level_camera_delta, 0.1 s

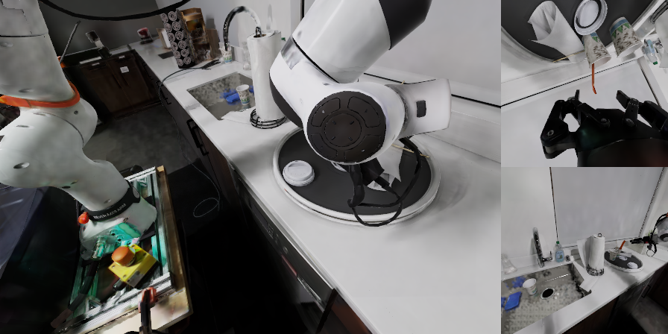R 257 254 412, 55 40 73, -63 -38 68, 87. Camera 477, -10 68 73, 99 15 0

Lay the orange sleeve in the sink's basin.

R514512528495507498484
